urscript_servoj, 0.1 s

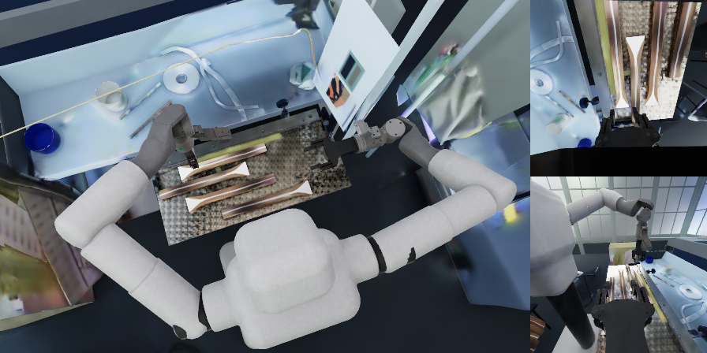R joints 74 82 -107 -97 81 -33 70, 304 -178 221, -1 100 0, 100 1 1, 50. L joints -118 28 130 -90 -50 44 -59, 442 161 125, -1 1 -100, -100 -1 1, 42. Camera 48 52 1229, 23 -8 -97, -30 -95 1
servoj([1.2834, 1.4260, -1.8750, -1.7009, 1.4197, -0.5813, 1.2304]) # right
rq_move(79) # right
servoj([-2.0567, 0.4859, 2.2606, -1.5670, -0.8682, 0.7593, -1.0249]) # left
rq_move(109) # left

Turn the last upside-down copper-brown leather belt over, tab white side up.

rq_move(80) # right
servoj([-2.1072, 0.5263, 2.2588, -1.5779, -0.8387, 0.7450, -1.0848]) # left
rq_move(105) # left
